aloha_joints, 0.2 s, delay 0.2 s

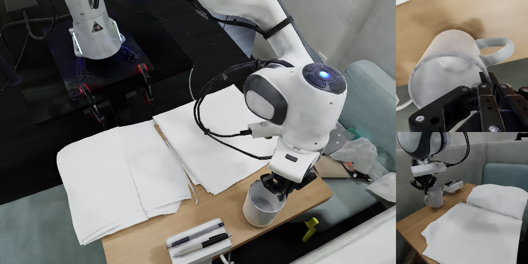R joints 31 64 -24 -68 21 137 28, 754 197 105, 13 -5 -99, 36 93 0, 6. Camera 882 -125 717, -52 32 -79, 52 85 0
[0.547, 1.111, -0.415, -1.185, 0.358, 2.384, 0.487, 0.07]

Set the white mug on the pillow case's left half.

[0.541, 1.002, -0.396, -1.269, 0.380, 2.352, 0.445, 0.01]
